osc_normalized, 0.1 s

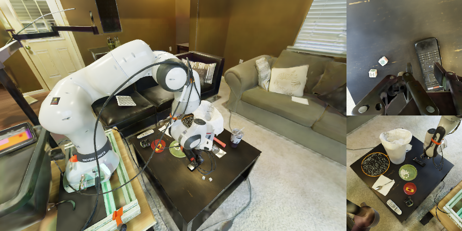R 493 -74 102, -1 -2 -100, 11 99 -2, 37. Camera 87 -497 907, 40 70 -59, 86 -52 -3

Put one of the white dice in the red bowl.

[0.047, -0.148, -0.035, 0.000, 0.001, -0.010, 0.13]
